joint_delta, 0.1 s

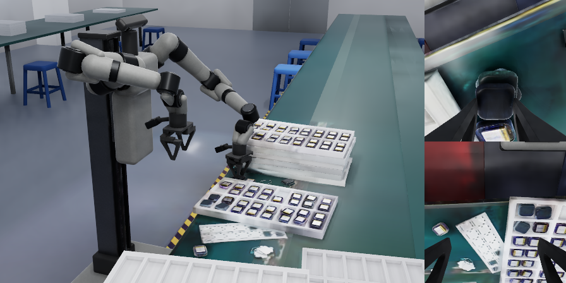R joints -26 107 -15 -139 -22 -60 -59, 297 -263 239, 0 -1 -100, 0 100 -1, 89. L joints -37 35 -51 -93 -68 -66 -62, 390 101 24, 0 0 -100, 33 94 0, 35. Camera 930 -1647 828, -33 88 -34, 94 35 0

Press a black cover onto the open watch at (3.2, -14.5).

L499501498499505505496498
